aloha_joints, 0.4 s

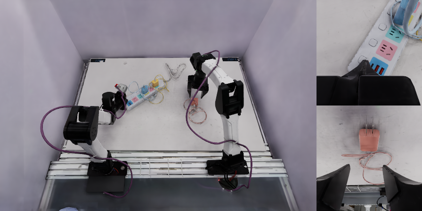R joints 15 131 118 -77 -1 23, 397 -181 88, 0 1 -100, -13 -99 -1, 61. L joints -3 97 29 41 17 9, 397 239 49, 84 -34 -43, -37 -93 0, 0. Camera -182 25 946, 51 2 -86, -1 -100 -2
[-0.046, 1.695, 0.514, 0.717, 0.294, 0.149, 0.00, 0.264, 2.290, 2.065, -1.345, -0.013, 0.395, 0.74]

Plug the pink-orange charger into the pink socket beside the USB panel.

[-0.050, 1.705, 0.503, 0.631, 0.287, 0.153, 0.00, 0.255, 2.297, 2.064, -1.347, -0.006, 0.402, 0.75]
